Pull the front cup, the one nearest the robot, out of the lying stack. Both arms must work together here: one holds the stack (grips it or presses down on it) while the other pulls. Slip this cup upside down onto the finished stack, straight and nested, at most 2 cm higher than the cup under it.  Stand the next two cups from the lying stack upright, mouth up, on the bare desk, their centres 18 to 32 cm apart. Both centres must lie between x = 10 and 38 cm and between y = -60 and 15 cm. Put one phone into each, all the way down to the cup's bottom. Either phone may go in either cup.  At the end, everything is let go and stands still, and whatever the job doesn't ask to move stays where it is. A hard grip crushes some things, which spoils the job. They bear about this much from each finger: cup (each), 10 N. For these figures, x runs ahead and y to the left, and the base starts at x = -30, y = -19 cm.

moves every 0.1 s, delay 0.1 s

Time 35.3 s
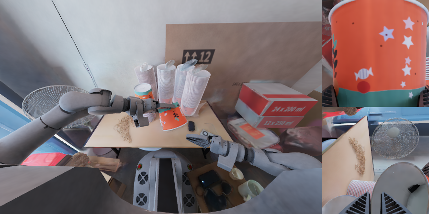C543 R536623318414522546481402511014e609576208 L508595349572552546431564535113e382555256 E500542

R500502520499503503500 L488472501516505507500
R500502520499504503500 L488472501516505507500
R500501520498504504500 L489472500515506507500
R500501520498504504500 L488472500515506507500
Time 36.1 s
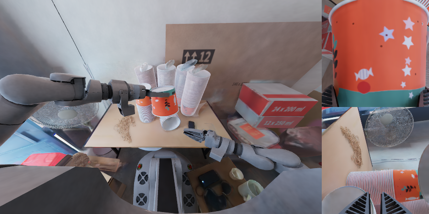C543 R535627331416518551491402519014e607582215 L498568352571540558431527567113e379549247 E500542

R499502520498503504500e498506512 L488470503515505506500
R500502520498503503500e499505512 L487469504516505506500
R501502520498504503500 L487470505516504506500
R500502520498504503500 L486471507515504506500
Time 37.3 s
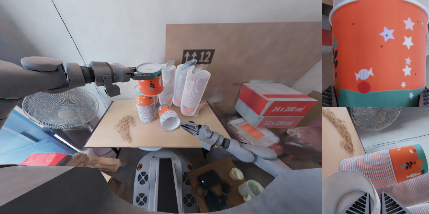C543 R534631348420512559505404527014e601589225 L479548372565525572427493568113e380552244 E500542

R499499509 L485497523501495498500
R500499510499502502500 L486498523501495498500
R499500512498502503500 L481501529500493498500
R499501513498502503500 L477500535500491499500
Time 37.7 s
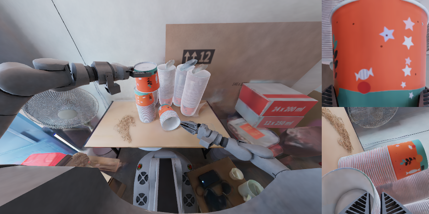C543 R533632350421512560508405529014e600590227 L473550382559524577421496562113e379551248 E500542

R500499510 L485496523501494499500
R499499511500502502500 L487497521501495499500
R499500512499503502500 L485502525501495498500
R499500513499503502500 L483502526501495499500
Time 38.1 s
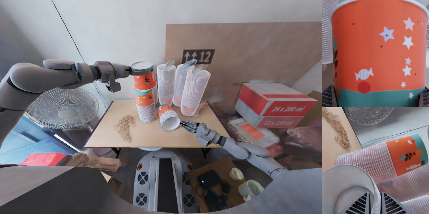C543 R533633354422511562511405531014e599591230 L468552392553524581417498555113e380550252 E500542

R499500512499502502500 L485501522501496499500
R499500511499502503500 L488502518501497500500
R500499510 L490502515
R500499509 L492501512
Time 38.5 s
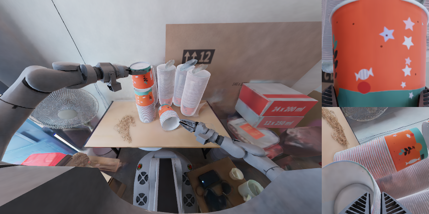C543 R533634357424510564514406532014e597593231 L463554399550524583414499552113e380550255 E500542

R500497507500501501500 L494499509
R499497506 L495499507
R498498505499501502500 L496500507
R499499506 L496501507
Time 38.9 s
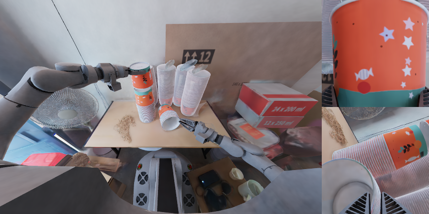C543 R533634359424510564515407532014e596593233 L462555402550524584414499551113e380549256 E500542

R500499506 L496500506
R500499506 L496500506
R499498505500501501500 L496501506
R499498504 L496499505
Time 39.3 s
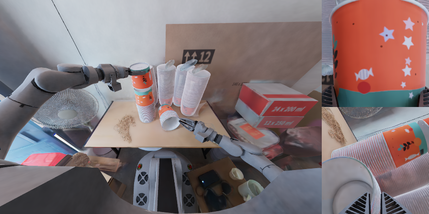C543 R533635360425510565517407533014e596594233 L461557403550524584414499551113e380549257 E500542

R499498503 L497497503
R499498502 L498497502
R499498502 L499498502
R499498502 L499498502
R499498502 L498497502
R500499501 L499498502
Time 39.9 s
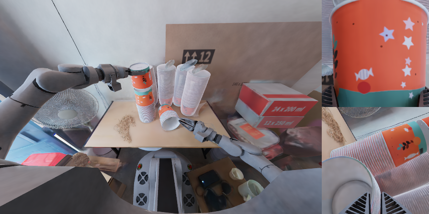C543 R533634361425509565517407533014e595594234 L461557404550523584414499551113e380549257 E500542

hold
hold
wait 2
R494500503 L500505499499499500500
R489500506 L500511497498499501500
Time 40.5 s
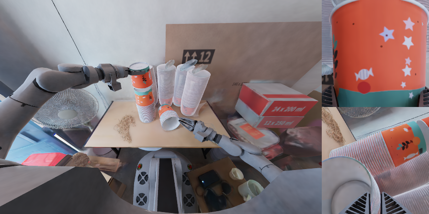C543 R532634361425509565518407533014e595594234 L460556404549523584414498551113e380549257 E500542

R483501510 L502521495497500501500
R480501512 L502529495497501501500
R482501512 L502533497
R486502512 L501534498
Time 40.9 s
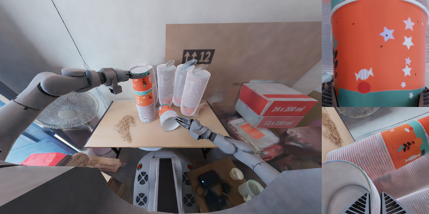C543 R527634364425509566518407533014e592595236 L460562403548525584414498551113e380550257 E500542

R491503511 L501535498
R495503510 L501536498
R498503508 L501535498
R499504505 L501531499
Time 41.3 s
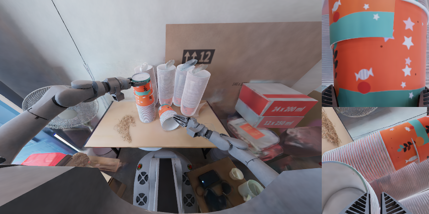C543 R522634369425508566519407533014e589597239 L460576403548526584414497551113e381554255 E500542

R499504503 L500521499
R500503501 L500516499
R500503500 L501516499
R500504499 L501516499
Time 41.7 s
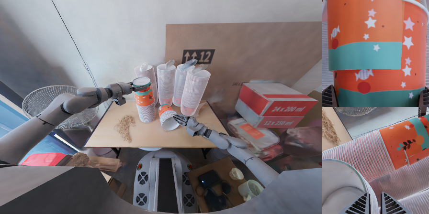C543 R522634370425508566519407533014e589597241 L460584403549526584414498551113e382556254 E500542

R500504499 L500510499
R500504499500500499491 L500509499
R500502500500500500491 L501509499
L501509499
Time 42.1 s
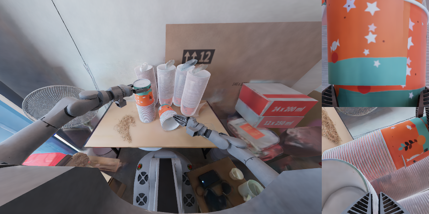C543 R522635370425509566518407533006e589597241 L460588403549526584414498551113e383558254 E500542

L501508499
L501508499
L500508499
L500507499
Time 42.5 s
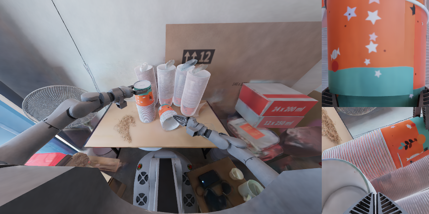C543 R522635371425509566518407533003e589597241 L460590403549526583414498551113e383558254 E500542

L500506499
L501504499
L501503499
L500502499
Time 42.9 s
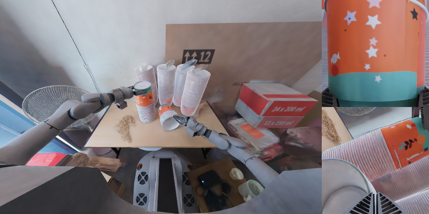C543 R522635370425509566518407533003e589597241 L460592403549526583414498551112e383559254 E500542

L500502499
L500502499
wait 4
R501500495 L500501500500500500514
R503500490 L500501500500500500508
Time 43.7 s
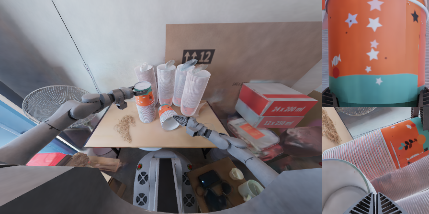C543 R522635370425508566518407533003e589597241 L460592403549526583414498551113e383559254 E500542

R504501487 L499500498500500500506
R505502487 L498500496
R504502491 L494496488
R503502496 L491493480
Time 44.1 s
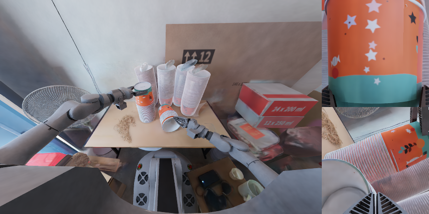C543 R523635366425508566519407533003e590597237 L459592402548526584414498550119e383558252 E500542

R503501499500500499512 L489494471
R503501499500500499512 L488496466
R503501499500501499508 L495502476
R502501499 L495504475
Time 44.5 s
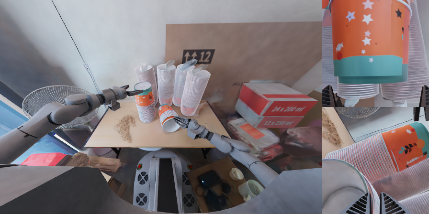C543 R523635366425508565518407532013e590596237 L453586395548525584413497550119e380553243 E500542

R501502500 L490495473
L494500477
R500501502 L496505479497500499500
R500501503 L494500481
